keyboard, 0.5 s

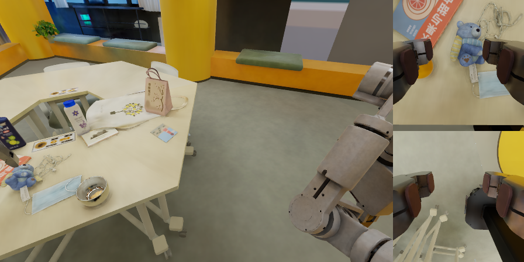R 440 615 301, 0 100 1, 1 1 -100, 101. L -773 554 468, -11 97 23, 91 1 41, 102. Base. Camera 677, -1 63 78, 100 1 0

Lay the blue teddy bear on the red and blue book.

B 4 -8 -1.2
